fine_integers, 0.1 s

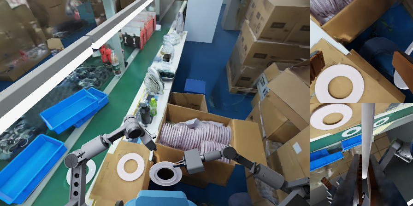R 279 -83 223, -13 93 -34, -92 1 39, 4. L 386 55 255, 6 -34 -94, -84 -53 14, 66. Camera -43 10 1081, 69 4 -72, 3 -100 -2
27872,-8263,22267,-13165,17646,13546,410,38562,5520,25457,25093,-13445,3102,6639

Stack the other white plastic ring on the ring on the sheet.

27864,-8244,22250,-15835,13662,11080,0,38568,5525,25457,25092,-13450,3105,6673
